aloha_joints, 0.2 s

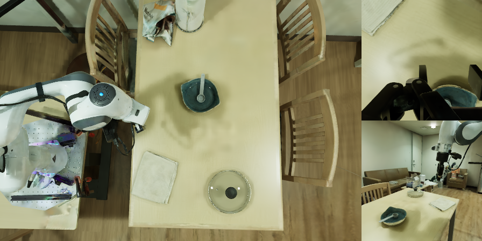R joints 7 -15 15 -130 -2 123 -4, 474 178 315, 15 -5 -99, -47 88 -12, 50. Camera 652 36 1350, -2 14 -99, 100 6 -1
[0.129, -0.257, 0.255, -2.267, -0.044, 2.146, -0.076, 0.57]

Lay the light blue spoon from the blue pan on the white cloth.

[0.154, 0.000, 0.285, -2.063, -0.119, 2.207, -0.210, 0.56]
